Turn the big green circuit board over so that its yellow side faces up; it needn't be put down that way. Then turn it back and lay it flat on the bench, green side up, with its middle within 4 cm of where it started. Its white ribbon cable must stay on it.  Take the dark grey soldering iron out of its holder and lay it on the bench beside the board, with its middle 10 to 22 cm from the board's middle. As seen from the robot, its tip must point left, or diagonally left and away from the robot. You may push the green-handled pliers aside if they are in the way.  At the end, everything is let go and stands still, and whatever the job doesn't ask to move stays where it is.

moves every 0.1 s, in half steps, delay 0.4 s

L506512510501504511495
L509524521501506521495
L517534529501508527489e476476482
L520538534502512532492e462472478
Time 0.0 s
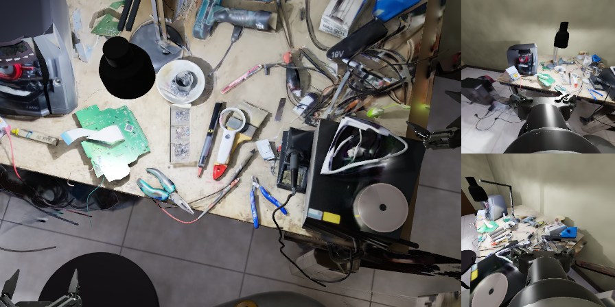C573 R593772359449560562578501562103e632730220 L412766278502557582600498499104e467733144

L525546531501514531488
L523546532502512532492
L522544534502510533488
L522544536502510533492e458502504
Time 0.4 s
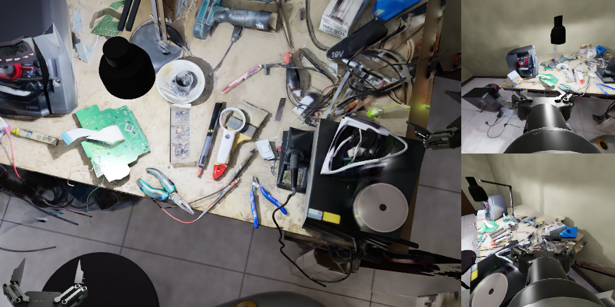C573 R593772359449560562578501562103e632730220 L414772284495555583598519493093e465731143

L521542538504512532488e451504506
L522546534502514533492
L520548534500512533488
L520544536502510533491
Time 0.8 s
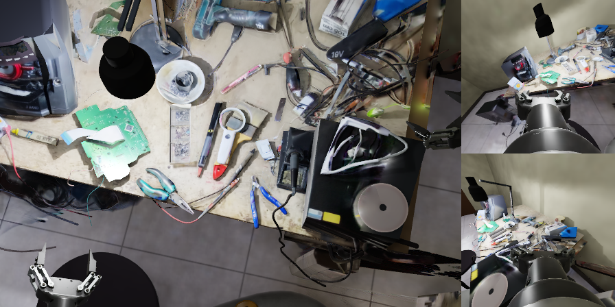C573 R593772359449560562578501562103e632730220 L418779292487551585589544487080e461732143

L520544536502510533488
L520548534502512532492
L520546536502512533488
L518550533500510533492
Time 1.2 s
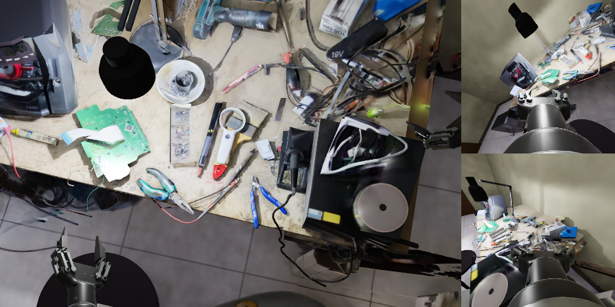C573 R593772359449560562578501562103e632730220 L422787299481545587572567481066e454735147

L518548535502510533488
L516548535502512533492
L518550533500512533488
L517548533501510535492
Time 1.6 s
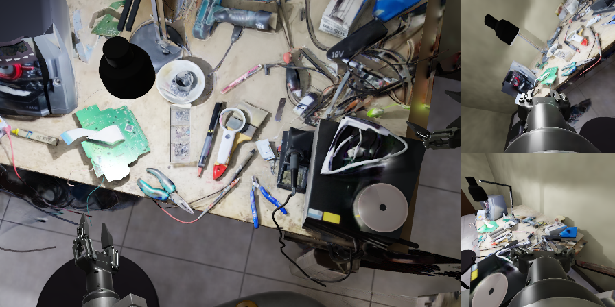C573 R593772359449560562578501562103e632730220 L426795307478538590551583477053e452741153

L516548535501510535488
L517550533501510531492
L508532518500506518495
L507528514500504516492
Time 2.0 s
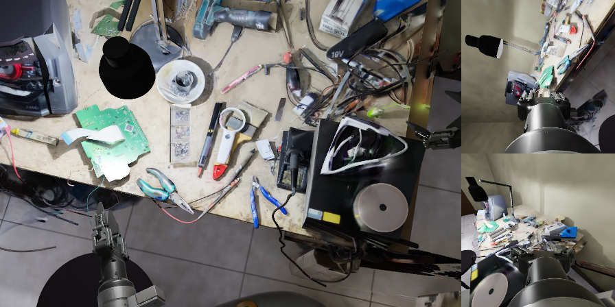C573 R593772359449560562578501562103e632730220 L430803315476530593525594476040e449747161

L510524519501506519492
L510528519500506516495e486514530
L505522514500504515500e486510523
L502514507500502508500
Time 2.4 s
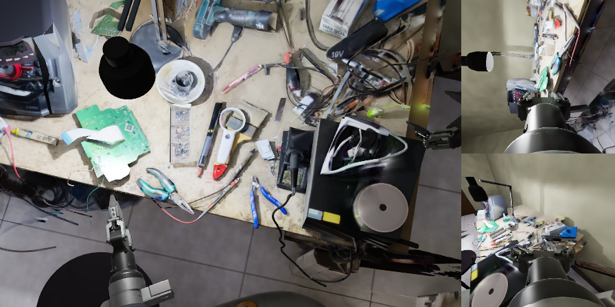C573 R593772359449560562578501562103e632730220 L433809320477524594506597476030e448752169

L503512505499502506495
L504510507500502508495
L504508509500502508500
L504512509500502506500
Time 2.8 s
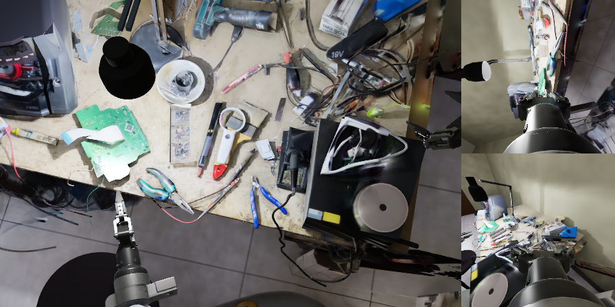C573 R593772359449560562578501562103e632730220 L435813323477522595496597477025e447754173

L504510509500502506500
L504512507500502508500
L503506505
L502504500
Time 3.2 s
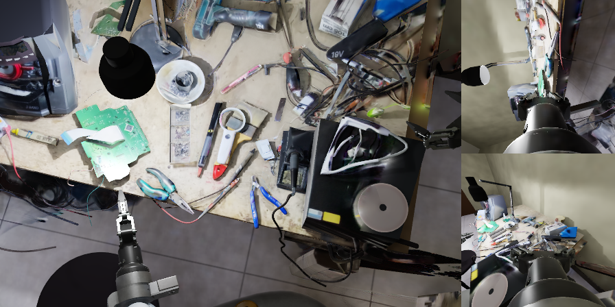C573 R593772359449560562578501562103e632730220 L436815324478520595490597477021e446755175

hold
hold
L493508519506502501500
L489514536510502502500
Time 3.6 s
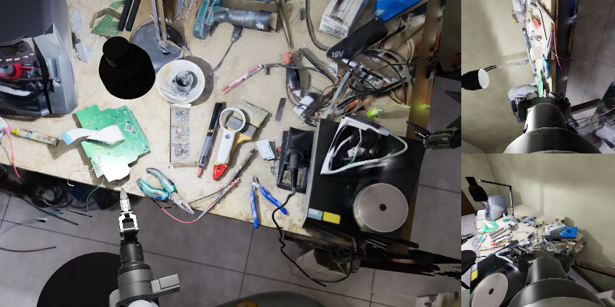C573 R593772359449560562578501562103e632730220 L436816325478520596486596477021e447756178

L487514526
L491514520502500500500
L492512525502502499500
L495506521e486504523
L496504516e485502519
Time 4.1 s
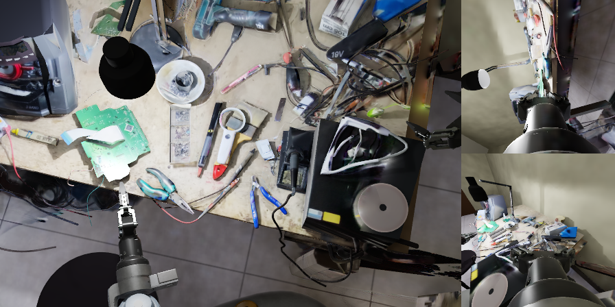C573 R593772359449560562578501562103e632730220 L435817330479515597485597482021e447758182

L498504516
L495502519
L495502511
L498504508
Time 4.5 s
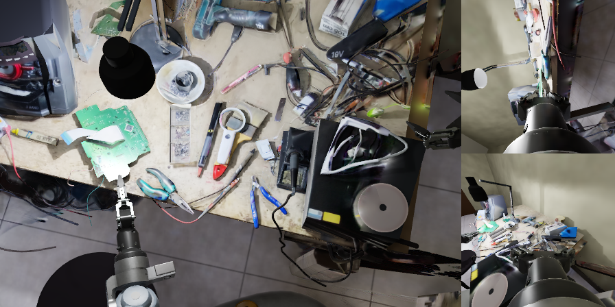C573 R593772359449560562578501562103e632730220 L434819334480514597485597483021e446760187

L500504510
L499502514
L499502514
L500504510e486500513
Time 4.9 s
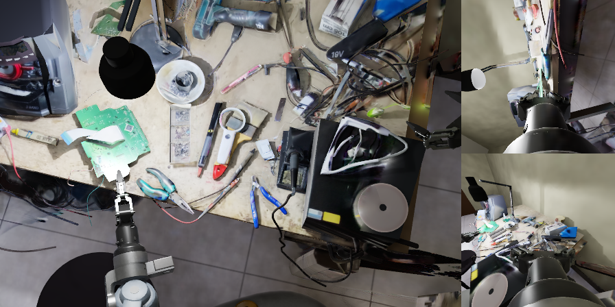C573 R593772359449560562578501562103e632730220 L433819336479514597485597483021e445760189

L501504504500500500479e487498509
L500500502500500502479
L498502500500500500489
L498504500
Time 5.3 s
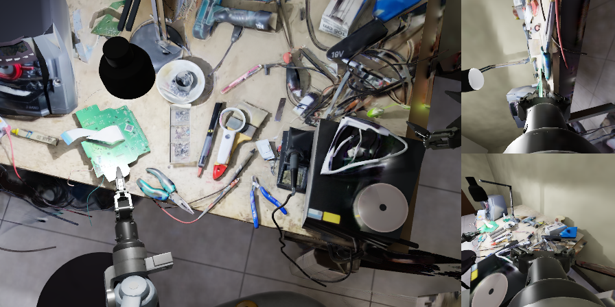C573 R593772359449560562578501562103e632730220 L433820339479514597486597483021e444760191

L499506498
L499506498
L499506498
L499506498
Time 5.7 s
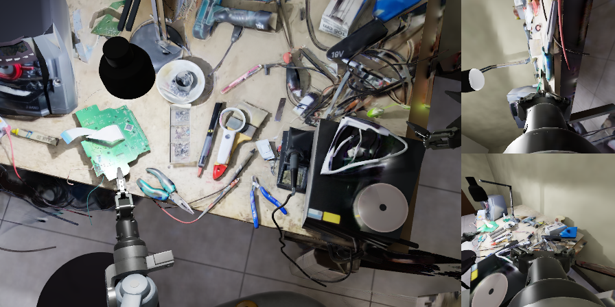C573 R593772359449560562578501562103e632730220 L433819339480513597485598484002e443760192

L499504498
L499504498
L499504498
L499504498
L499504498
L500504498
L502482492506500501498
L501458488512502503498
L505426479512502503498
L507396479512502501498
L514378479512502501498
L515376475510502500498
L516372475508502500498
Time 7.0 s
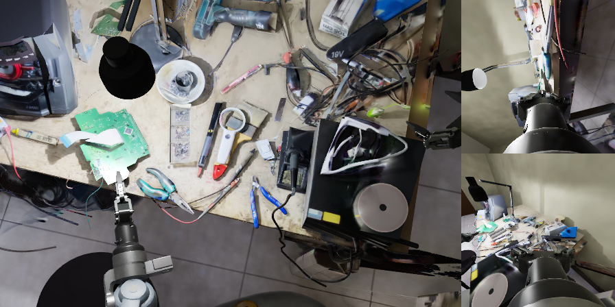C573 R593772359449560562578501562103e632730220 L432816335480512597484598485002e442758187

L516372475508502500498
L516384479510502500498
L513400483508502500498
L510434494506500501498e508488477
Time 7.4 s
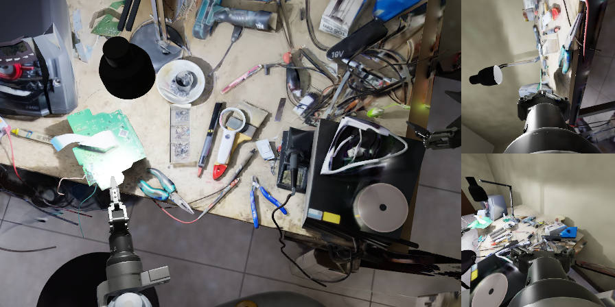C573 R593772359449560562578501562103e632730220 L433797328480511597484598486002e437752175

L507458504508500502498e516502492
L505474505508500500498
L501478504506502500498
L503480505
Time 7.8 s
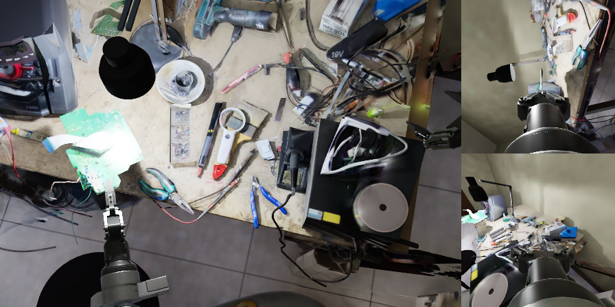C573 R593772359449560562578501562103e632730220 L435783324480509598483598487002e434747168

L503478505
L503482505
L501488502
L500492502
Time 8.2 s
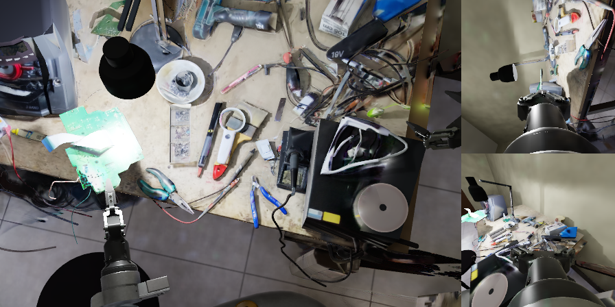C573 R593772359449560562578501562103e632730220 L435782324481509598484598488002e435747167

L500494502
hold
hold
hold
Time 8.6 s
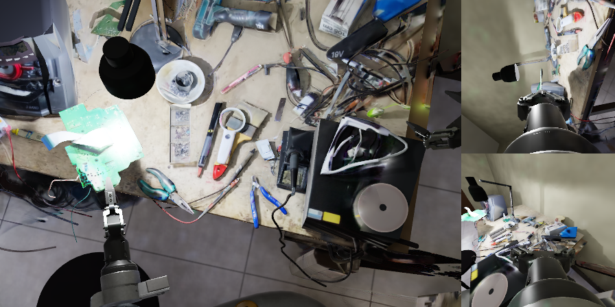C573 R593772359449560562578501562103e632730220 L435780324481507598484598490002e435747167

hold
hold
L500500500506498477498
L500500500510498453498
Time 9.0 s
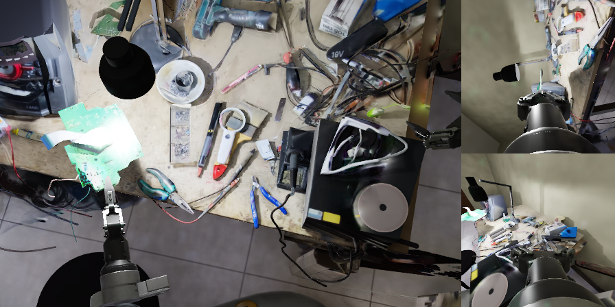C573 R593772359449560562578501562103e632730220 L435780324481507598484598490002e436747166

L500506498513496433498
L499506496514496417498
L499506496517496405498
L497504497519494400498
L499504498519496400498
L501504496519496400498
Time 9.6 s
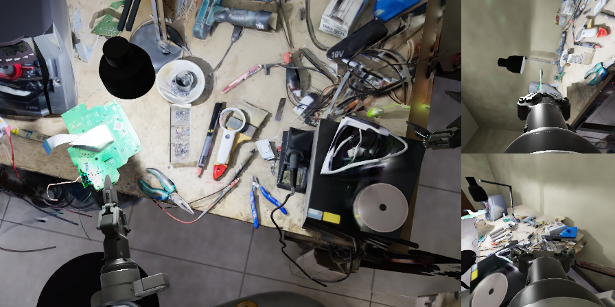C573 R593772359449560562578501562103e632730220 L435779324482506598533594500002e443749166

L499506496519496400498
L503504497519496400498
L500504498519496400498e504500499
L504500499519496398498e496498499
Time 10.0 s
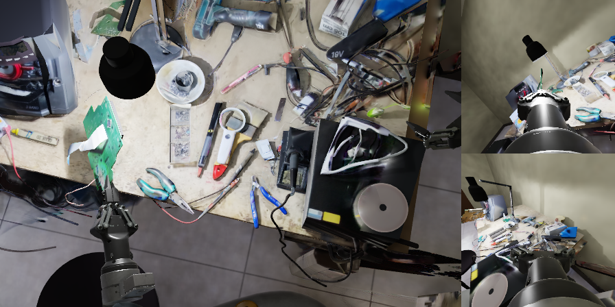C573 R593772359449560562578501562103e632730220 L433780324483505598589543514002e452750165

L506500500521498400498
L506496500521498400498
L502502499518496402498
L502500499520496404498e508500500
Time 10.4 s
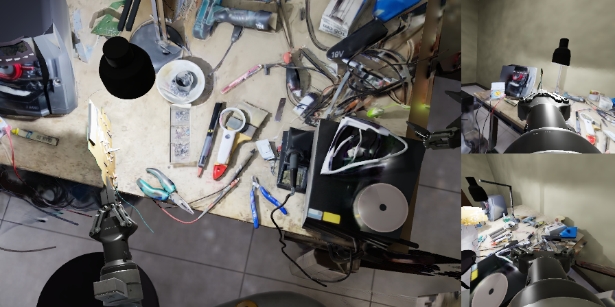C573 R593772359449560562578501562103e632730220 L433783324482504598592464518002e458751165

L504498499518496418498e492498498
L504500499514500434498
L506500500507500463498
L500500498502500492498
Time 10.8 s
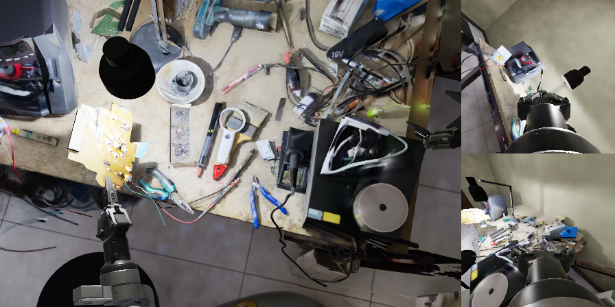C573 R593772359449560562578501562103e632730220 L434783324481502598539408510002e461752165

Le492498498
hold
hold
hold
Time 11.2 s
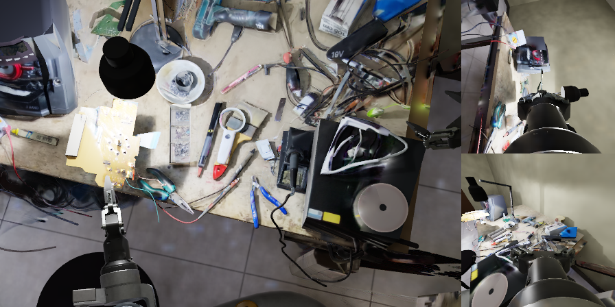C573 R593772359449560562578501562103e632730220 L435783324481502598511401504002e461752165

hold
hold
hold
hold
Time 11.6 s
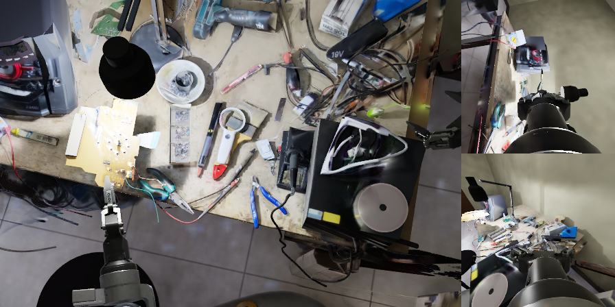C573 R593772359449560562578501562103e632730220 L435783324481502598511401504002e460751165

hold
L500500500494500523498
L500500500490502547498
L500498502487504569498e443492498
L500498502485504585498e438492501
L501496502483504595498
L501498502482504598498
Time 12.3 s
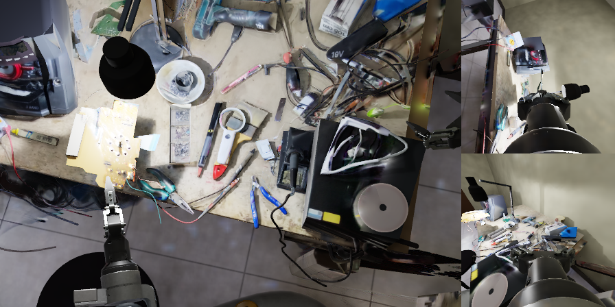C573 R593772359449560562578501562103e632730220 L435783324482502598528404507002e457751165

L500494502481504600498
L497496503481504600498
L500496502481504600498e491500502
L497494503483504601498e495500503
